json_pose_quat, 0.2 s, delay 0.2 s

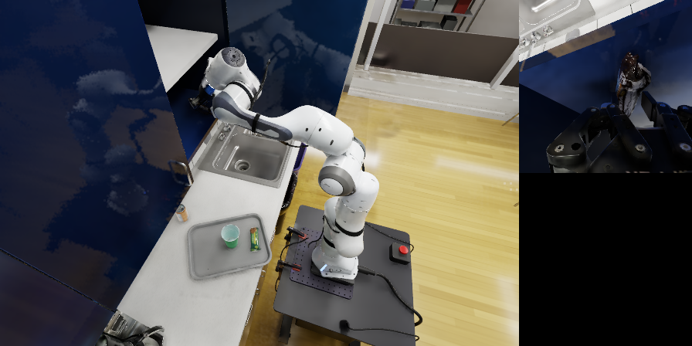R 659 -177 670, 59 -26 -76, 40 92 0, 37. Camera 163 588 1287, 20 -61 -76, -95 -30 0
{"arm": {"position": [0.659, -0.177, 0.670], "rotation": [0.336, 0.193, 0.919, -0.070], "gripper": 0.037}}

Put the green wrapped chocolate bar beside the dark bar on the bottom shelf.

{"arm": {"position": [0.629, -0.163, 0.689], "rotation": [0.352, 0.190, 0.913, -0.074], "gripper": 0.036}}
